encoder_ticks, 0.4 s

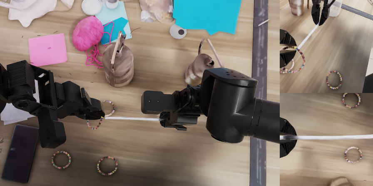R joints -101 -46 105 -127 -53 56 36, 355 -76 77, -5 30 -95, 99 15 0, 7. L joints -56 71 -60 -127 -1 -16 -62, 334 104 149, 3 -58 -82, -41 74 -54, 8. Camera 147 -30 974, 29 4 -96, 13 -99 0
904,1523,3240,606,1449,2684,2460,7,1408,2857,1365,603,2038,1869,1346,8

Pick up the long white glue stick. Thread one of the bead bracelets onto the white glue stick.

901,1529,3245,619,1464,2664,2477,0,1408,2860,1370,610,2045,1855,1360,0
